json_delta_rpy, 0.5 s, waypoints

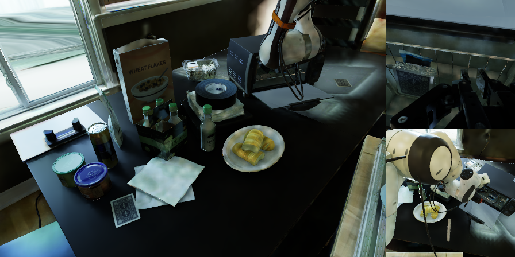R 522 -453 121, 33 -46 -82, 59 78 -20, 17. Camera 177 511 545, 51 -62 -59, -80 -60 -4

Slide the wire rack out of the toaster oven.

{"arm": {"position": {"x": 9.1, "y": -17.9, "z": -46.2}, "rotation": {"roll": -0.2, "pitch": 0.0, "yaw": -0.2}}}
